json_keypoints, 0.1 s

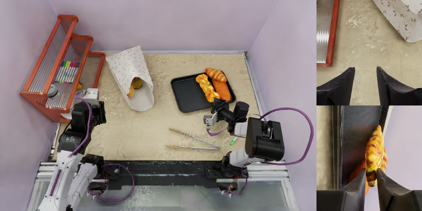R 352 -286 69, 74 54 -40, 32 24 92, 16. L 228 284 202, 85 -1 -53, -1 -100 0, 38. Camera -155 24 977, 47 -1 -88, -1 -100 0
{"right": {"points": [262.9, -351.0, 117.5, 345.9, -290.5, 53.0, 357.3, -281.7, 85.7]}, "left": {"points": [126.4, 285.3, 265.0, 228.1, 255.2, 201.9, 228.7, 312.9, 201.8]}}

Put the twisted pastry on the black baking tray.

{"right": {"points": [264.9, -351.1, 106.7, 348.3, -284.2, 51.3, 354.2, -279.3, 69.8]}, "left": {"points": [126.5, 285.3, 265.1, 228.2, 254.7, 202.0, 228.9, 313.1, 201.9]}}
